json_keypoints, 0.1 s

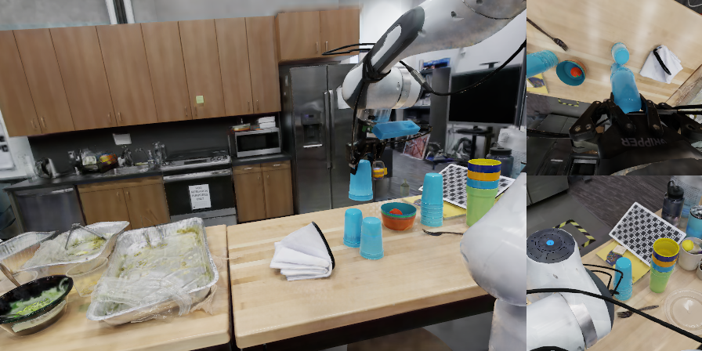R 526 -68 266, 24 6 -97, -14 99 2, 55. Camera -206 426 506, 94 -23 -26, -26 -96 -10
{"arm": {"points": [496.2, -75.1, 382.3, 530.7, -105.1, 265.2, 520.4, -31.2, 267.0]}}

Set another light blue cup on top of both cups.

{"arm": {"points": [487.1, -69.6, 362.6, 519.8, -82.3, 246.6, 515.6, -47.8, 246.8]}}
